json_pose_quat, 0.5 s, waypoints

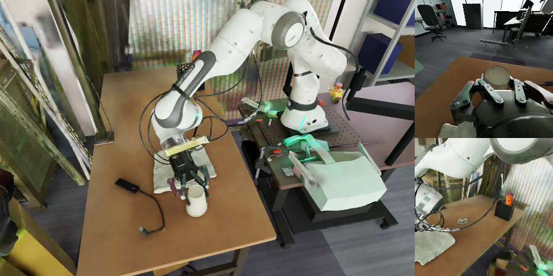R 548 416 65, -27 84 -47, 95 31 0, 61. Camera 599 866 764, -13 -72 -69, -98 18 0
{"arm": {"position": [0.548, 0.416, 0.065], "rotation": [0.416, -0.504, -0.693, -0.304], "gripper": 0.061}}

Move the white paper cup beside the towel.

{"arm": {"position": [0.546, 0.416, 0.051], "rotation": [0.414, -0.505, -0.696, -0.300]}}
